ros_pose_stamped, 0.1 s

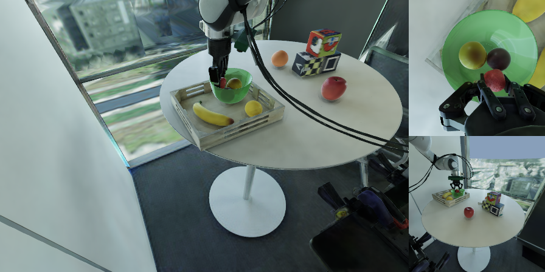R 720 233 68, 0 3 -100, -68 73 2, 41. Camera 152 530 448, 66 -25 -71, -43 -90 -8
pose: {position: {x: 0.7202, y: 0.2330, z: 0.0683}, orientation: {x: -0.365, y: 0.931, z: 0.013, w: 0.002}}
gripper: {position: 0.0405}

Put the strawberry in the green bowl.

pose: {position: {x: 0.7247, y: 0.2229, z: 0.0640}, orientation: {x: -0.365, y: 0.931, z: -0.002, w: 0.000}}
gripper: {position: 0.0008}
